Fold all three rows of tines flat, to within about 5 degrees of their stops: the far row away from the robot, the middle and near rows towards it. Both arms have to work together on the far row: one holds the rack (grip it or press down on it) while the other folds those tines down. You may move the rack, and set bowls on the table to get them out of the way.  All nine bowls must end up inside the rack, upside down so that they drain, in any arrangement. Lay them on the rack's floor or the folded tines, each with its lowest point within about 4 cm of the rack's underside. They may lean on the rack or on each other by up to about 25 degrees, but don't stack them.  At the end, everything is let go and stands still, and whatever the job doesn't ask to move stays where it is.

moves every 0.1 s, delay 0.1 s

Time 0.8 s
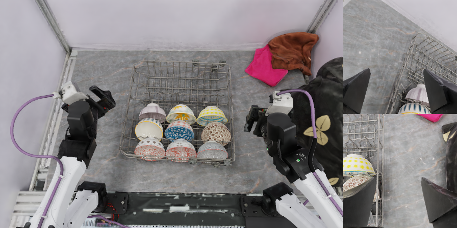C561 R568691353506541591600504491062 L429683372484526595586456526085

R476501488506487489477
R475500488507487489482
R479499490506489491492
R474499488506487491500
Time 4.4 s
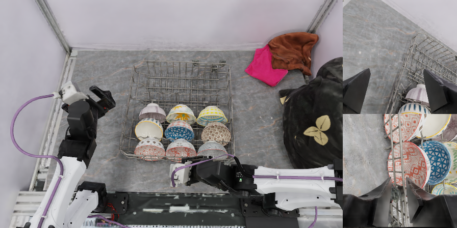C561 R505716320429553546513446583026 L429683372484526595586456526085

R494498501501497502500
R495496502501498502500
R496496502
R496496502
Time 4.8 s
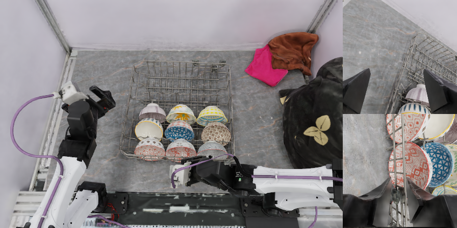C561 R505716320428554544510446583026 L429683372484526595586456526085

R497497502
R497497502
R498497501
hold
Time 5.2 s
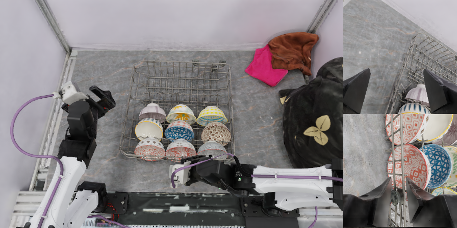C561 R504716320427552544511445583026 L429683372484526595586456526085

hold
hold
R494502505500501498500 L511503504498506506500
R488504510499501495500 L522506508496511512500
R486505512499501494500 L530509512495516518500
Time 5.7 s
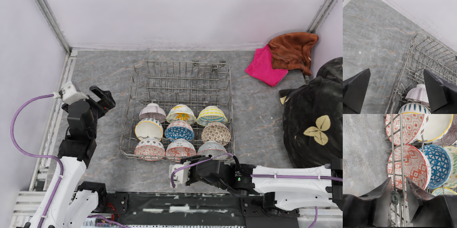C561 R504717320428554544510445583026 L430683372485526595587457526085

R486499511499501496500 L535507515495519521500
R487502511499502496500 L533501517498520522460
R486510515498503494500 L534492518500520522460
R486512515498503494500 L535483519503521521460
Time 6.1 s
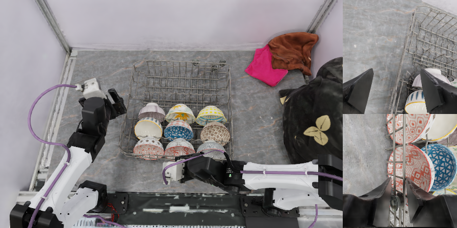C561 R501719323432558544508446584026 L440694375496537593596477514061

R490511513498503495500 L538481521503522521476
R500500500500500500500 L500500500500500500480
R500500500 L500500500500500500490
R504497496 L495498497501497497500
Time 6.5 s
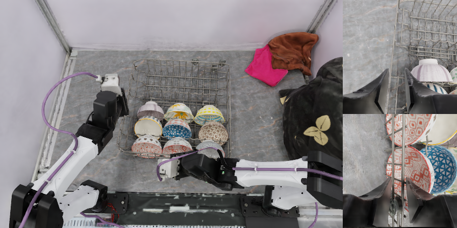C561 R499720325433559545508445583026 L448695377504540591600491500024

R504494496 L501495501
R503497497 L501496502
R503499497 L501496502
R503500497 L501496502
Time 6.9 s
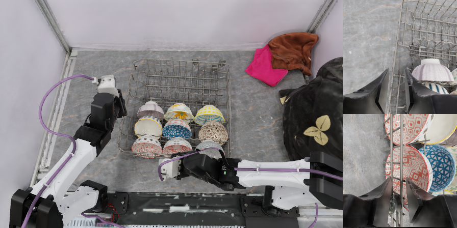C561 R499719325433558546509445583026 L447695377503540592599490501024

R503499497 L501496502
R502499498 L501496502
R501498498 L501496502
L501495502
R501502499 L501495502
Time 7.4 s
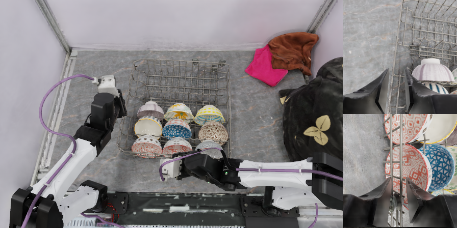C561 R499719325432557546509445583026 L447695377503540591599490501024

R501502499 L501495502
R501502499 L501495502
R501502499 L501496501
R501502499
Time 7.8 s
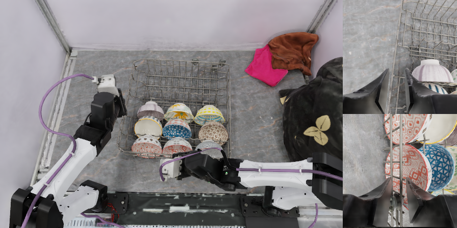C561 R499719325432557546509445583026 L447694377503540592599490501024

R501502499
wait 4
R494496501500501501500 L510502503499506506500
R489492503499503501500 L520504507497512512500
R488494504499503501500 L529507510496517517500
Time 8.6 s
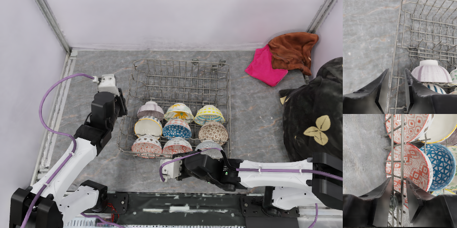C561 R500719325432558545508445583026 L448694378504540592600490499024

R487494505499503501500 L530508511495520521500
R484501510499503500500 L529509509495521522500
R481508515498504498500 L529508509496522523500
R481510516498504498500 L530509509495523523500
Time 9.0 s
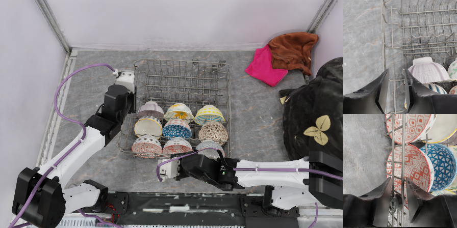C561 R499720325435560546508445583026 L458696381512546588598507483024

R484509514497504498500 L531510508495524523500
R488504509497503500474 L530511508494524523500
R490499506497502502474 L530511507494524523500
R492499502497501502483 L530512506494524523500
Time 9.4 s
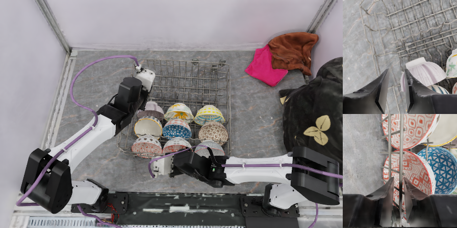C561 R496723329439563548508444583014 L469697385520553583590525463024

R493501501497500501490 L530512506494525523500
R493501501498500501490 L530513505494525524500
R493501501498500501490 L529513505493525524500
R493501501 L529514505493525524500
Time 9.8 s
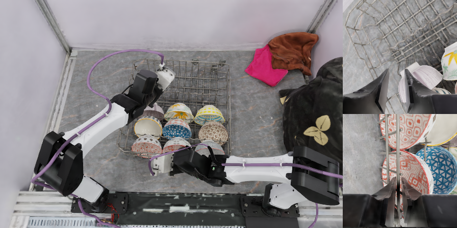C561 R496723329439563548510445583011 L479700389525561576573539445024

R493501501 L528514504493525524500
R493501500 L527515503493524524500
R493501501 L527515502492524524500
R493501501 L526516502492524524500
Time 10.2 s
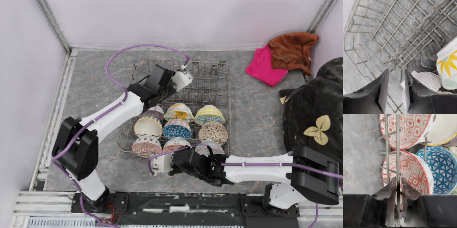C561 R496723329439563548510445583011 L490702392526569568551550430024

R493501501 L525516503491524524500
R493501501 L523517501491524524500
R493501501 L520516500491522522500
R493501500 L513515496492519519500
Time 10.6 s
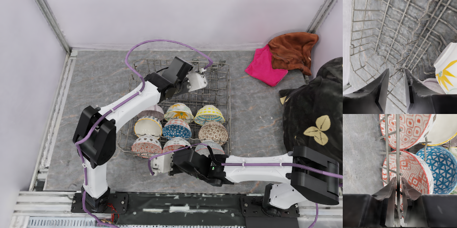C561 R496723329439563548510445583011 L500704396524577559525554420024

R493501501 L507517495492518518500
R493501501 L503518495492517517500
R493501500 L502518496493516516500
R493501500 L501517494493513513500
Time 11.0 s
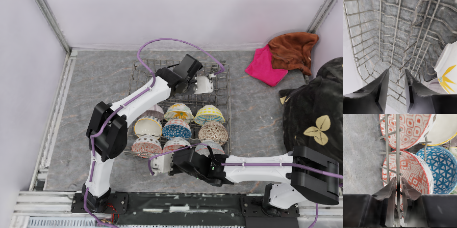C561 R496723329439563548510445583011 L505707397521582553506553415024

R493501501 L498516493494512512500
R493501501 L497515493494512511500
R493501501 L497515495495512511500
R493501501 L498516496495512511500
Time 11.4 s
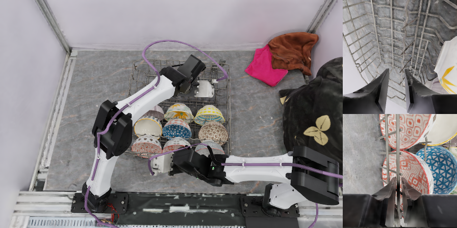C561 R496723329439563548510445583011 L505710396518586549493550414024

R493501500 L498515496495510510500
R493501500 L497513495495508508500
R493501500 L497509495496506506500
R493501501 L496507494496504504500
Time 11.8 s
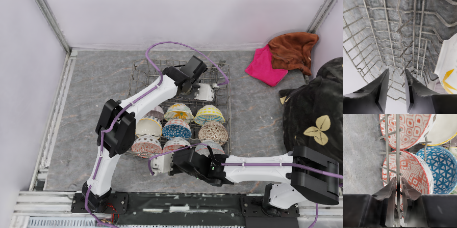C561 R496723329439563548510445583011 L505712396515588546484548414024

R493501501 L497506495497503503500
R493501500 L497506495497503503500
R493501500 L498506496497503503500
R493501501 L498506496497502502500
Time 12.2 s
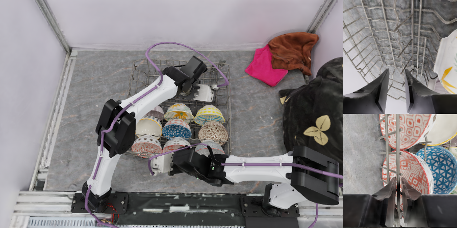C561 R496723329439563548510445583011 L505713396514588545481547414024

R493501501 L499505497
R493501501 L500502498
R493501500 L501500500
R493501501
